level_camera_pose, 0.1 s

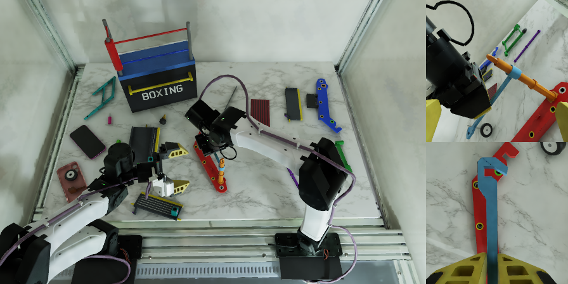R -1 807 454, -13 94 33, 92 -2 40, 7. L -76 758 352, 97 15 19, 0 79 -61, 92. Camera 946, 0 87 50, 100 -1 0
R500702364487594533592498540007 L481690338597515519500579439092

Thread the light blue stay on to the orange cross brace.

R499707364488594532591498541000
